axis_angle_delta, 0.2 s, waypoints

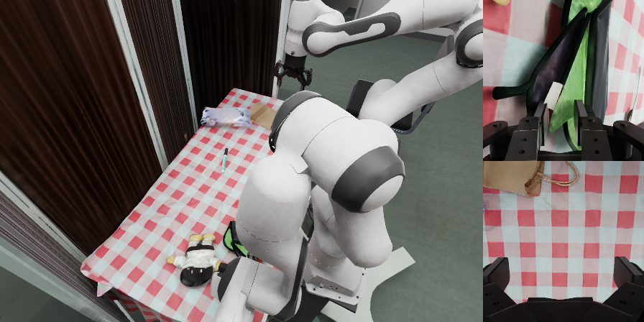R 333 -249 308, 2 0 -100, -100 0 -2, 85. L 200 351 41, 17 -75 -64, 15 -62 77, 21. Camera 66 684 934, 31 -59 -75, -89 -46 0

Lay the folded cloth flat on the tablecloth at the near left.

left position: 0.8 0.4 -0.5; rotation: 0.33 -0.76 -0.56 1.2; gripper: 0.0
